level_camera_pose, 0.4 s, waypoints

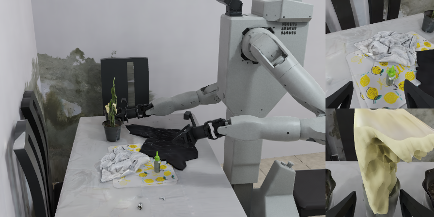R -301 821 2089, -98 18 -11, -11 -1 99, 55. L 62 699 1528, -88 37 30, 32 -1 95, 64. Camera 914, 0 34 94, 100 0 0
R425705772402518489489499599055 L515675632412537530532499595064

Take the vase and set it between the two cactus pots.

R449697774402517489489500599056 L515675632412537530532499595065
